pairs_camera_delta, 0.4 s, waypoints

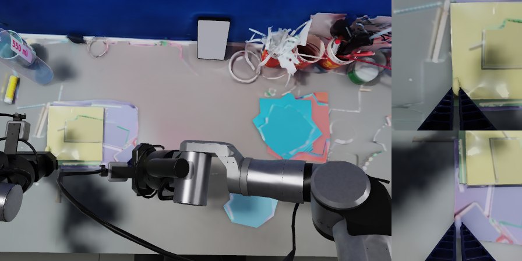R -181 97 827, -68 7 73, -1 -100 9, 9. L -389 60 817, -3 -25 97, 100 1 3, 10. Camera 852, 3 -9 -100

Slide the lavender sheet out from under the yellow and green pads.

R: position x=+1 y=+0 z=+0 grip=-9 | L: position x=+0 y=+0 z=+0 grip=-10
